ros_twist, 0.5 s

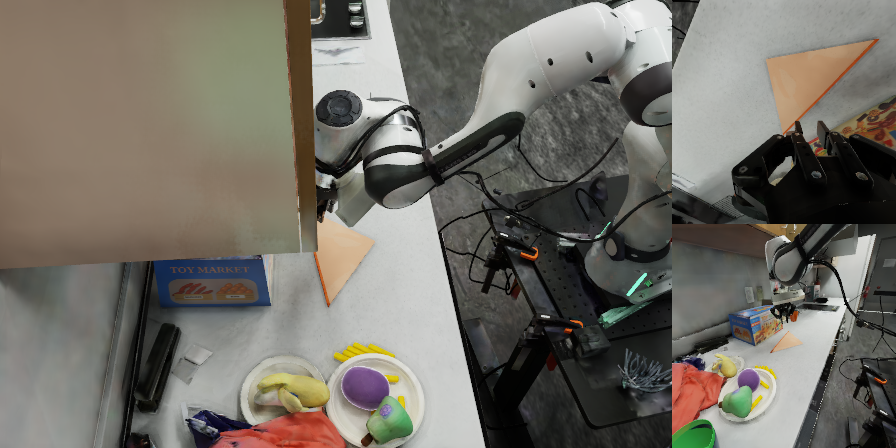R 642 -149 124, 3 -23 -97, 79 60 -12, 27. Camera 793 631 1064, -14 -61 -78, -98 21 1

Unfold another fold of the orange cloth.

twist: {linear: {x: -0.002, y: -0.093, z: -0.053}, angular: {x: 0.30, y: 0.13, z: 0.14}}
gripper: {position: 0.027}
